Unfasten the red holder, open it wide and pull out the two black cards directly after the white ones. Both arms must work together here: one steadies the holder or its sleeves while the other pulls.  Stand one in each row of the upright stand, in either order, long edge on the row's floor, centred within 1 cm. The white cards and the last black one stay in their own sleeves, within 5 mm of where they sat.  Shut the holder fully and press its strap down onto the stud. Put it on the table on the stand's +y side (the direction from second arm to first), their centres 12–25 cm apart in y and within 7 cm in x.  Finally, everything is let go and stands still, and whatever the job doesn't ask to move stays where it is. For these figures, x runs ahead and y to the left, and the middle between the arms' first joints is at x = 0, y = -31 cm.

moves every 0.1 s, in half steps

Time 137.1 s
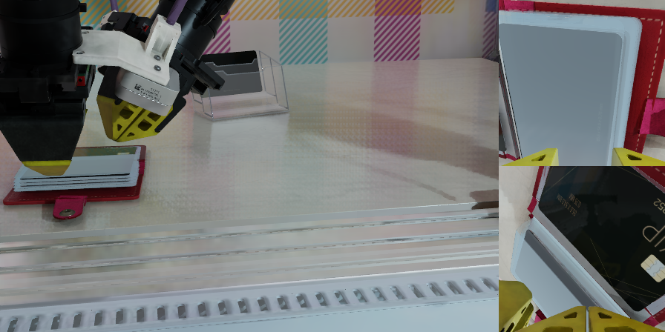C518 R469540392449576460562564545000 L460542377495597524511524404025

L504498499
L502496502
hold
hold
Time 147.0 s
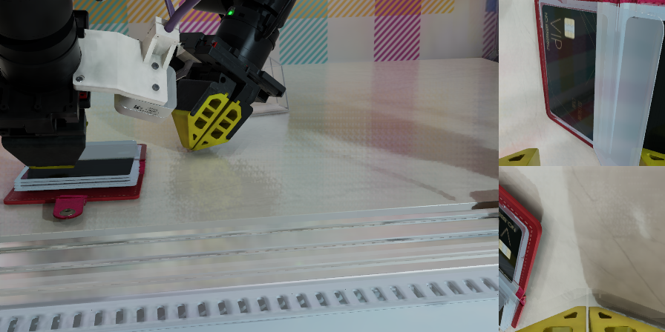C518 R484546404455579458568561542000 L458538388488573567507568427043

R474436513507498519500 L503460539
R472434514509498519500 L502468543
R471434516507500519500 L502474547500506502500
R474438514507500519500 L503486549500508500500
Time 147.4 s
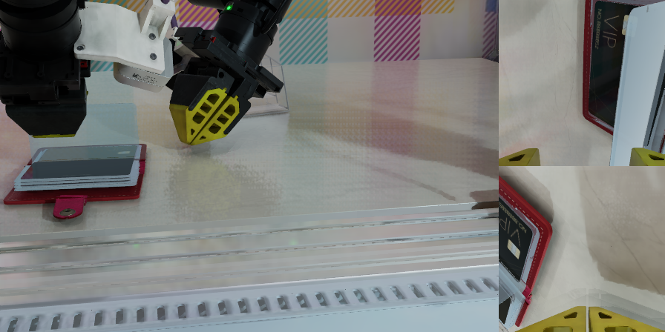C518 R483544405454579459566561543000 L456533396487573568509569428043

R479446509506500517500 L507496549500508500500
R488464502503500510500 L512508546500508500500
R494484501 L514518542500508500500
L521502509498508498494
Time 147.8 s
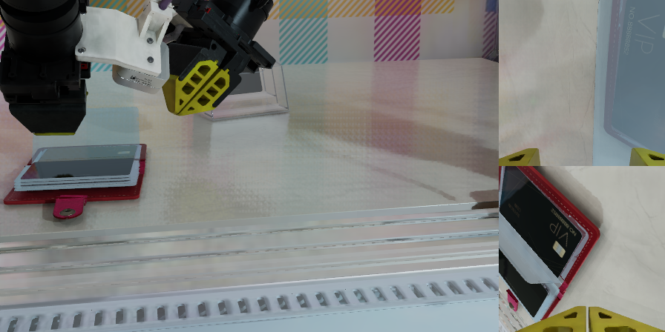C518 R481538406449577461562564545000 L455535401487573567507568427042

L524484475497506495494
L522482443483504494488
R500504498 L517486422471500492489
L507502410459496492492
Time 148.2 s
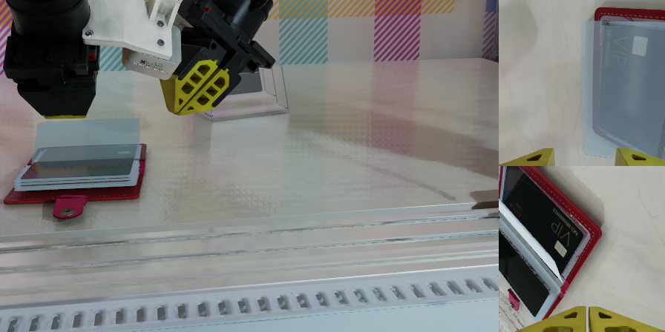C518 R481537406449576461562565545000 L459532396493577564507564424028

R502504500 L498516403452496497500
R502504500 L491520420460494500500
L490518426464494501500
L493516432468494500500
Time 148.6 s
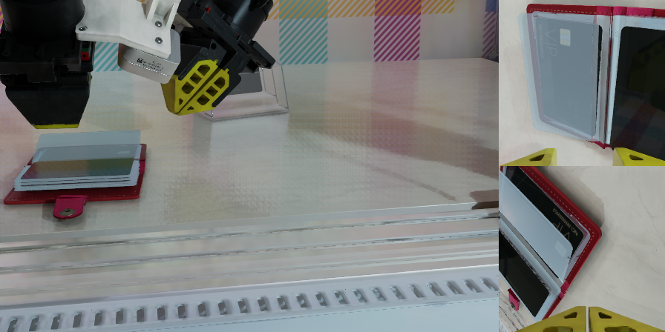C518 R481537406449576461562565545000 L459534386494586550509550414027

L497514435468496498500
L498510441472496498500
L496506453478496499500
L498506459480496499500
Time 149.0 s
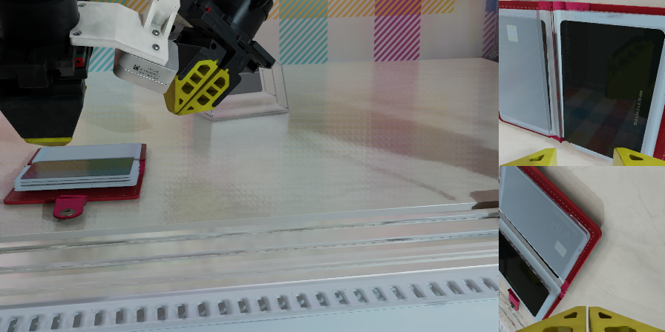C518 R481537406449576461562565545000 L460536380494591541509541409027

L499506465482496499500
L499508467482498499500
L499510467484498500500
L497512467482498501500
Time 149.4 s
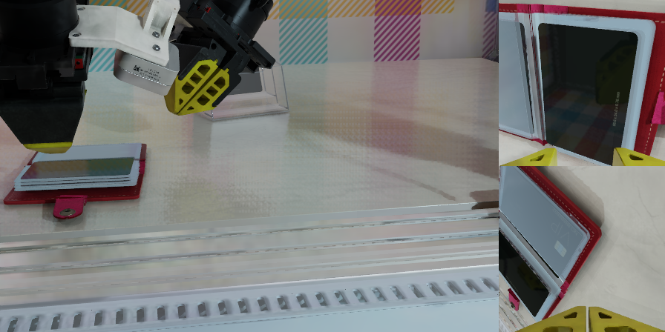C518 R481537406449576461562565545000 L460537378496593536511536407027

L494512469484498502500
L492510473485498504500
L491510475487498506500
L489508476489498507500
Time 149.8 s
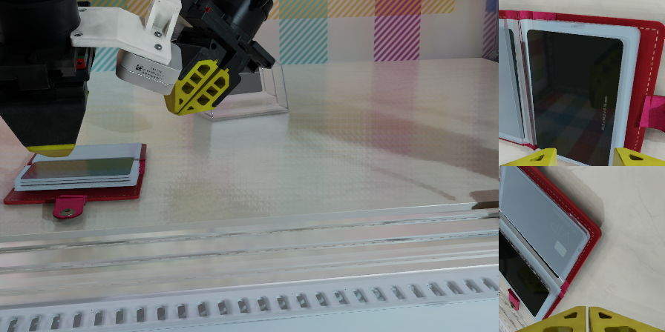C518 R481537406449576461562565545000 L461538377498594534511534407027

L489508478489498507500
L487508478491498507500
L487508480491498507500
L488506482491498507500
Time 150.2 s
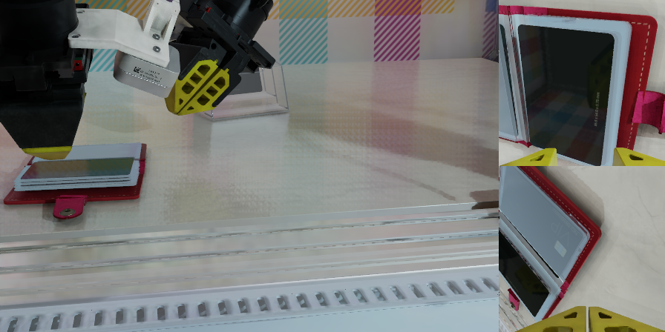C518 R481537406449576461562565545000 L460538376497595532511532406027

L491506489493498505500
L495504493
hold
hold
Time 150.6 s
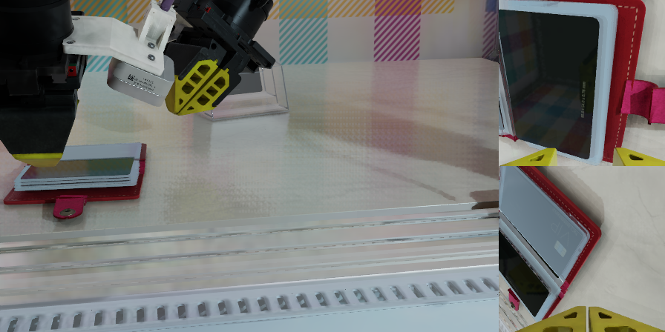C518 R481537406449576461562565545000 L459539374494595530511530405027

L502498502
L504498503
L504498503
L504498503
L502498502
hold
R477502495 L502502498490502499494
R453504489500502500500 L503504496480504497494
R433504485500504500500 L503508494470508496488
R429502486 L497512492468510498488
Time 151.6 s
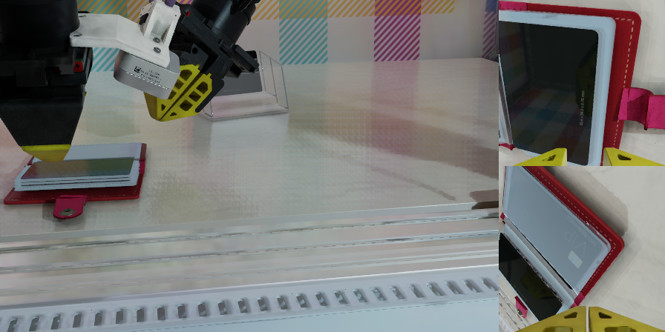C518 R476539403451577459563564543000 L460539375497598522512522403014

R442500496503506505500 L498510488472512498493
R460498509505506505500 L498508486480512499500
R476496515507506505500 L498504488488510500500
R479506517507504505500 L495506491492506501500
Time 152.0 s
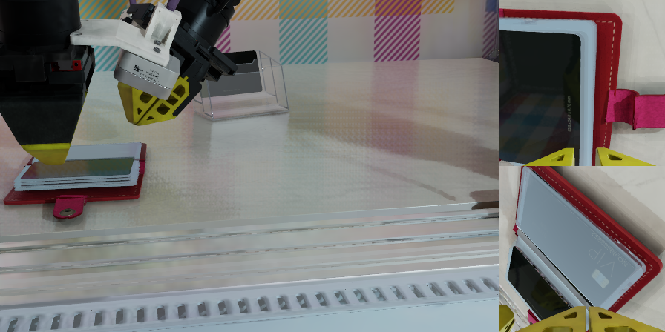C518 R472539402450577459565564541000 L461540373498599514510514401010

R480514515507502507500 L495506495494504501500
R480520513507500507500 L494508497496504501500
R482524514507500505500 L494508499
R484518510505500505500 L494508499
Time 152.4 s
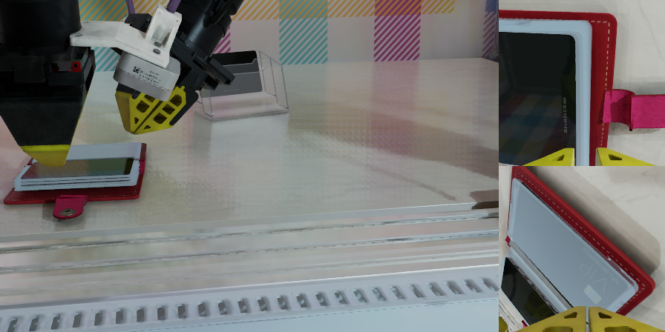C518 R471542402450577460565564541000 L461540373498599513509513401010

R486514510505500505500 L494510501
R487512508507500507500 L494512501
R487514508507500507500 L494510501
R489516509505500505500 L496510501
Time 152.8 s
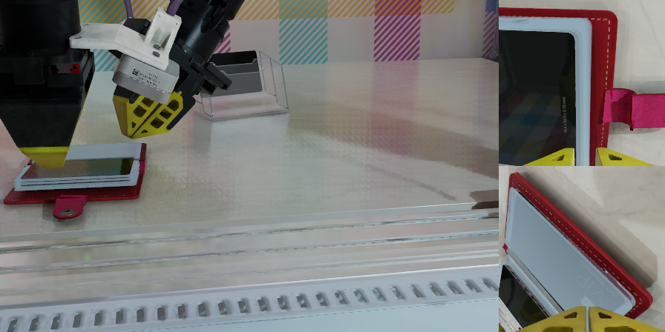C518 R470542403449576461564564542000 L461540373498599512509513401010

R493522505 L496508501
R495524503 L496508499
R495522503 L496508499
R495522503 L496508499
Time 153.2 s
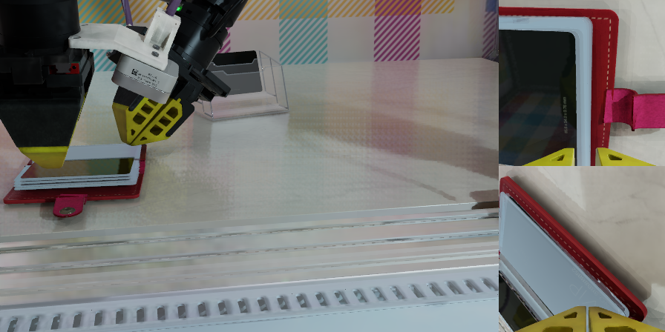C518 R469544403449576460564564542000 L460540373498599512508512401010

R497520504 L496508499
R500518502 L496508497
R500516502 L497506495
R500514502 L497504495
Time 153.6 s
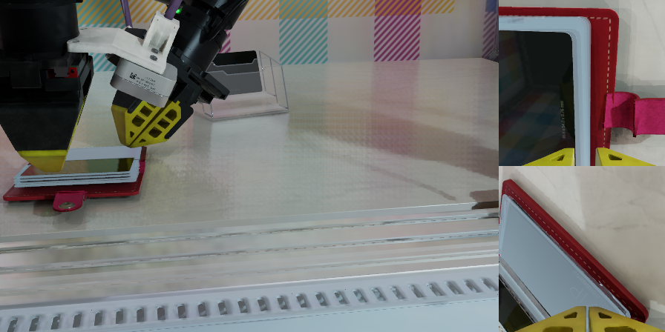C518 R469545403449576461564564542000 L460541373498599512508512401010

R500514502
R500514502
R500514500
R502514500
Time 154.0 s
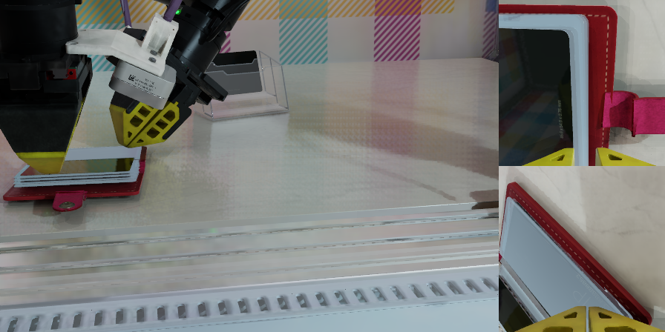C518 R468545404447575461562566542000 L460541373498599512507512401010

R504514501
R506514501
R506514501
R508514501
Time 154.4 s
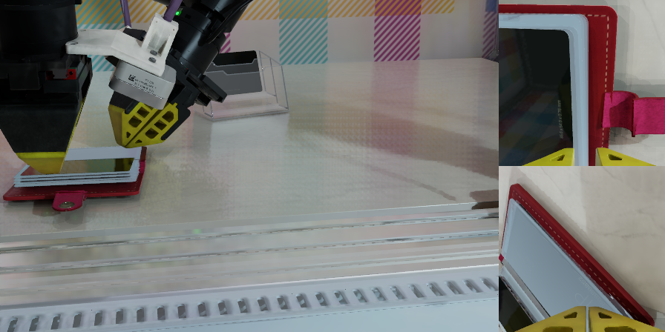C518 R468545404447575461562566542000 L460541373498599512507512401010

R508512501
R508512501 L500502502
R508512501 L500502502498498500500
R508512499 L500504502
R508512499 L500506502496500499500
R508512499 L499506504
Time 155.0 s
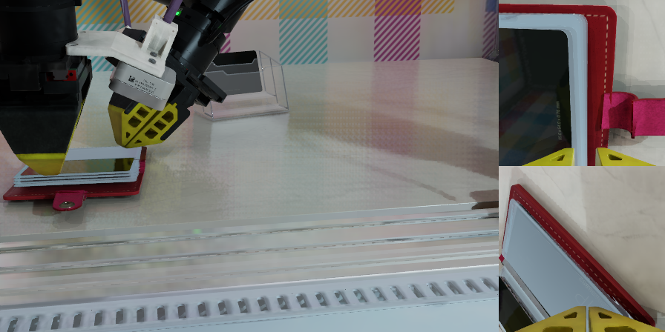C518 R468545404446575461561566543000 L460542373498599511508511401010

R508512499 L499506504496500501500
R508512499 L502506502
R508512499 L502504502496500499500
R508512499 L503502506
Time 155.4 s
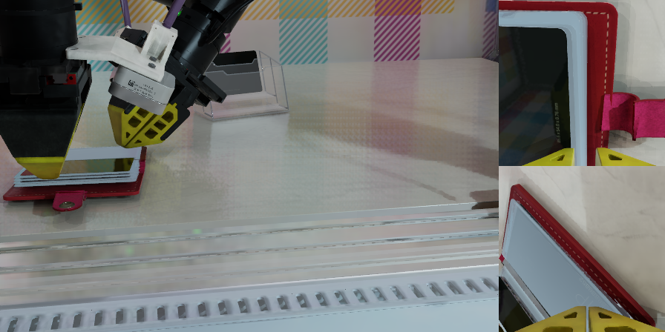C518 R468545404446575461561566543000 L460542373498600509508509401010

R508512499 L503502510
R508512499 L502502512
R508512499 L502502514
R508512499 L501502518504502503500
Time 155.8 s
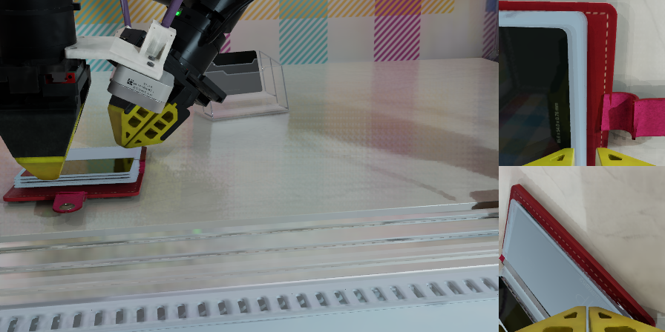C518 R468545403446575461561566543000 L460543373499600507508507401010

R508512499 L501500522508502503500
R508512499 L501500524514500504500
R508512499 L500500526516500504500
R508512499 L498500526516500504500
R508512499 L498500526516500504500
R508512499 L498500526516498504500
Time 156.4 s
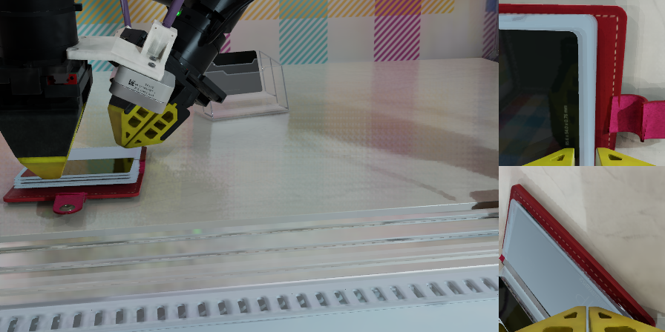C518 R468545403446575461561567543000 L460543374499600510508510401010

R508512499 L497500520512498504500
R508512499 L496500516510498503500
R508512499 L494500515509500505500
R508512499 L494500515507500505500
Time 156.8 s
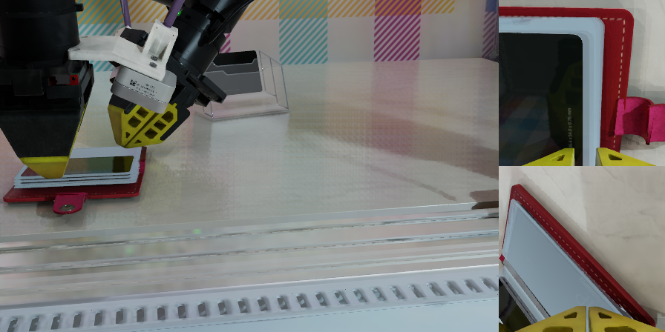C518 R468545403446575461561567543000 L460543375499599511508511401010

R508512499 L494500513508500503500
R508512499 L494500511506498503500
R508512499 L497500506
R508512499
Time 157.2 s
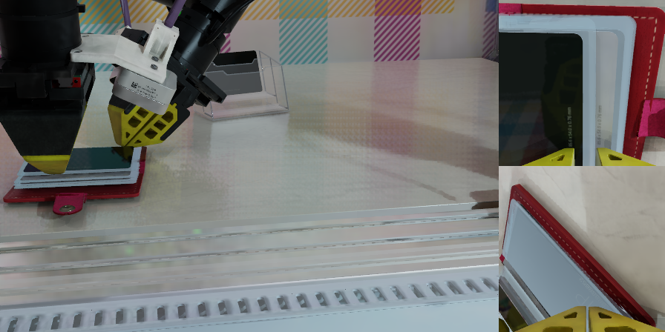C518 R468545403446575461561567543000 L459543378497599516508517402010

R508512499 L501500492
R508512499 L503500490
R508512499 L503500490
R508512499 L503500490
R508512499 L501500492
R508512499 L501500492
R508512499 L501500492
R508512499 L503500492
R508512499 L501500494504502501500
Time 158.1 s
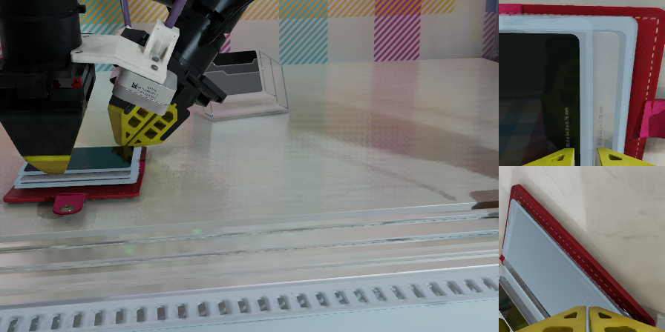C518 R468545403446575461561567543000 L460543378497599516508516402010

R508512499 L500500498510500501500
R508512499 L498500502518500503500
R508512499 L497500506524498501500
R508512499 L495500509526498502500
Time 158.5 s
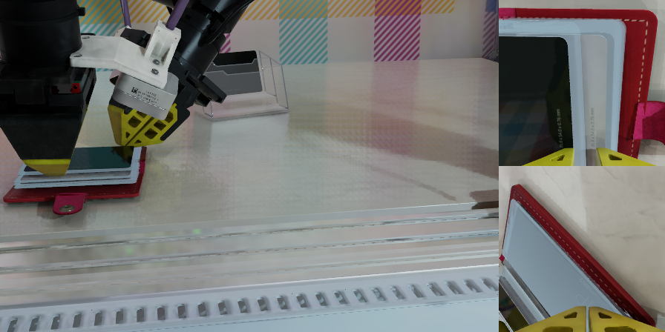C518 R468545403446575461561567543000 L460543377497598521506522403010

R508512499 L494502511526496502500
R508512499 L494502513526496502500
R508512499 L496502514526494502500
R508512499 L496504514526494502500
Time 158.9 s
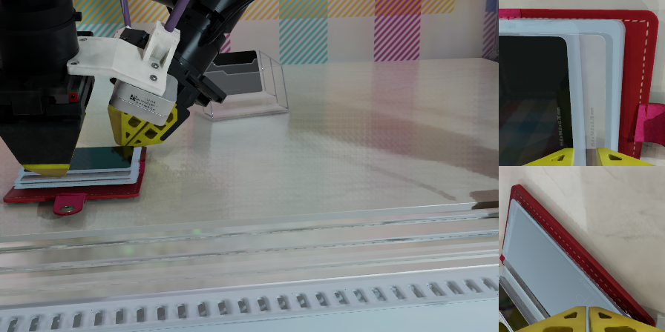C518 R468545403446575461561567543000 L460543377497595530505530405010

R508512499 L494504513526494504500
R508512499 L492504513520494503500
R508512499 L492504513516494502500
R508512501 L492504513512494500500
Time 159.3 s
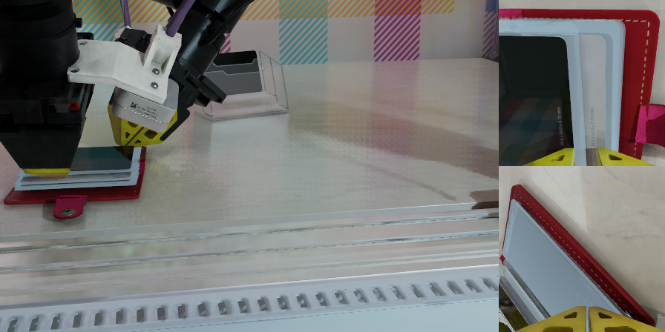C518 R468545403446575461561567543000 L460543377496594534505535406010

R508512499 L492502513512494500500
R508512499 L492502513512494502500
R508512499 L492502513512494502500
R508512499 L492502513512494502500
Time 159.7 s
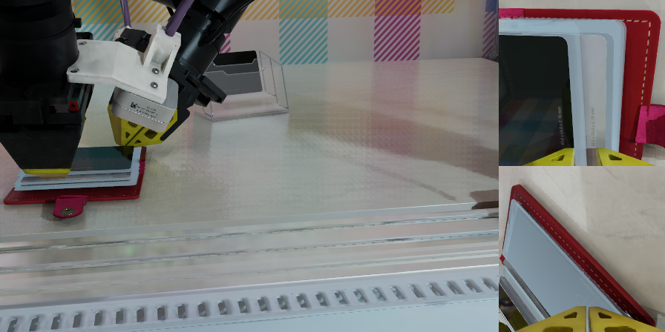C518 R468545403446575461561567543000 L460543377496594535505535407010

R508512499 L492502513510494501500
R508512499 L492502511510496501500
R508512499 L492502511508496501500
R508512499 L493502509508496501500
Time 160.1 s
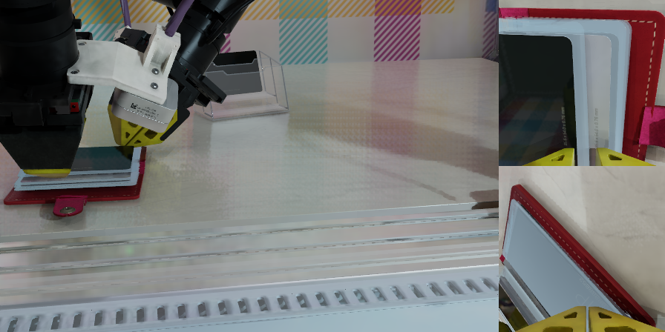C518 R468545403446575461561567543000 L460543377496593536505536407010

R508512499 L493502509508496501500
R508512499 L493502509508496501500
R508512499 L493502509508496501500
R508512501 L493502509508496503500
R508512499 L493502509508496503500
R508512499 L493502509508496503500
R508512499 L493502509508496503500
R508512499 L493502507506498503500
R508512501 L493502505
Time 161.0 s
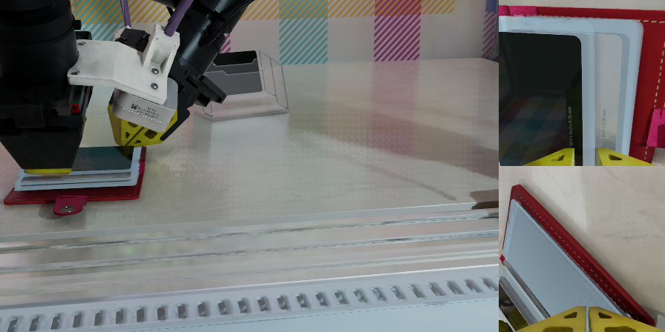C518 R468545403446575461561567543000 L460543378496592538507539408010

R508512499 L494504503
R508512499 L494502503
R508512499 L494502501
R508512501 L494502501
R508512499 L494502501
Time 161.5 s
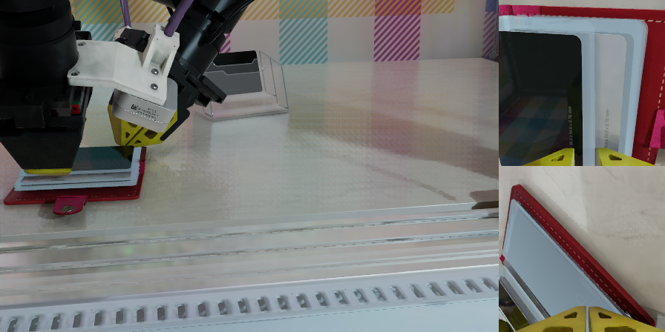C518 R468545403446575461561567543000 L460543378496592539507539408010

R508512501 L496502501
R508512499 L496502501
R508512499 L496502501
R508512499 L496502499
R508512499 L496502499
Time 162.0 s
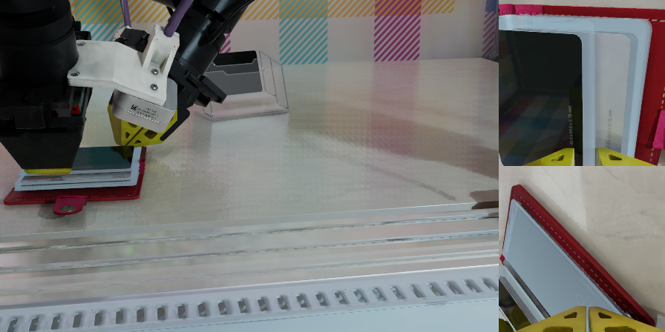C518 R468545403446575461561567543000 L460543378496592540507540409010

R508512499 L496502499
R508512501
R508512499
R508512499
R508498499 L500502500
R508484499 L500504500
R506470497501504490540
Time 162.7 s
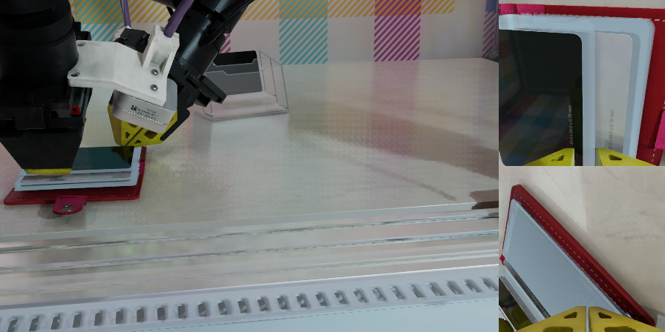C518 R467544403446574460561567542008 L459543379495592540507540409010

R505452497502506484540 L500504498
R506458497506516469540 L498504498
R511470495506524454540 L498504498
R511470491505528448540 L496504497
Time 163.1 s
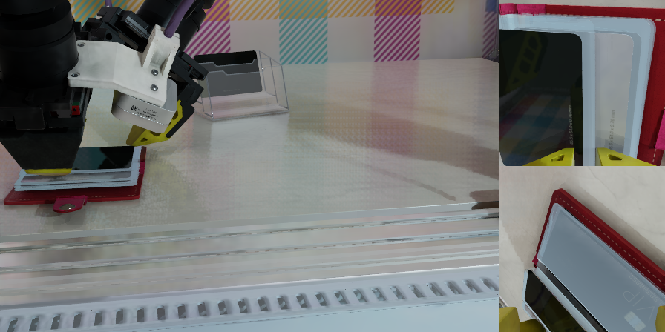C518 R464539401450579464567562541073 L459543379495591540507540409010

R517474492506532442526 L498504498
R519478491504534440510 L498504498
R510474487502532446500 L498504498
R503474482501532448500 L498504498
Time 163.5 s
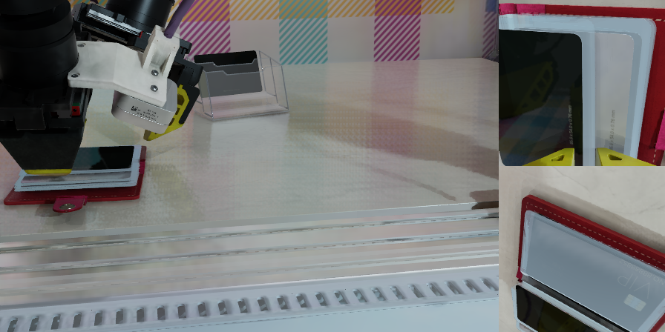C518 R463539401469591474586539533091 L459543379495591540507540409010

R503476478501532450500 L498504498
R507480479501532450500 L498504498
R513482480501530452500 L499504496
R519480482499524462500 L499504496
